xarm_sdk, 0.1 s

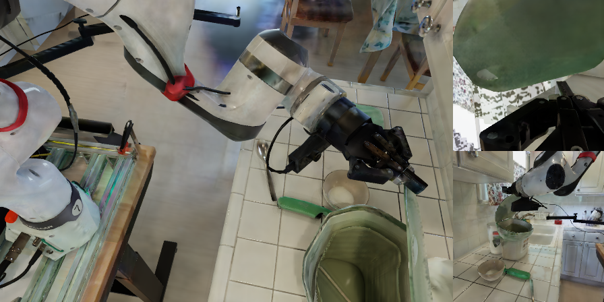R 675 34 413, 76 -64 -7, 65 76 0, 0. Camera 427 -226 831, -9 55 -83, 99 16 0
arm.set_servo_cartesian([675.3, 34.0, 412.8, 177.6, 86.0, 137.4])
arm.set_gripper_position(1)

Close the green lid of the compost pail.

arm.set_servo_cartesian([679.1, 40.6, 396.3, 182.8, 85.9, 143.7])
arm.set_gripper_position(0)
